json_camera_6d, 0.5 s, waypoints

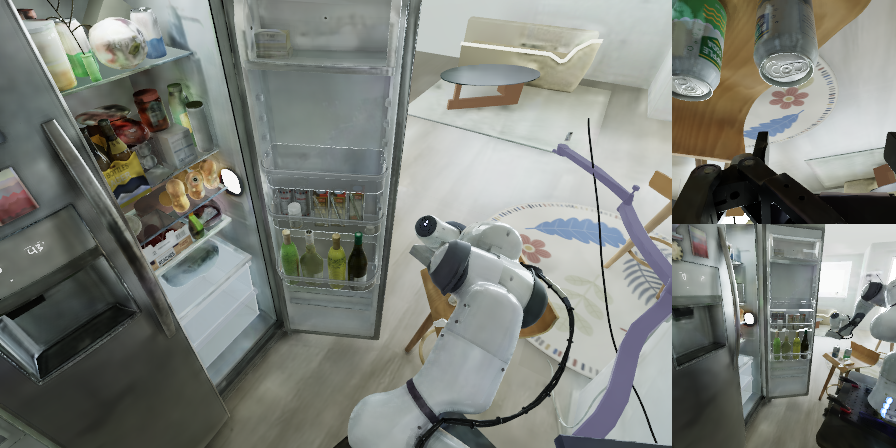R 428 97 1356, 48 27 84, -62 -56 54, 83. Camera 1762, -1 -75 -66
{"arm": {"position": [0.428, 0.097, 1.356], "rotation": [-0.617, 0.780, 0.103, -0.624, -0.565, 0.540], "gripper": 0.083}}

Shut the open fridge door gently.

{"arm": {"position": [0.422, 0.113, 1.340], "rotation": [-0.646, 0.758, 0.087, -0.596, -0.572, 0.563], "gripper": 0.083}}
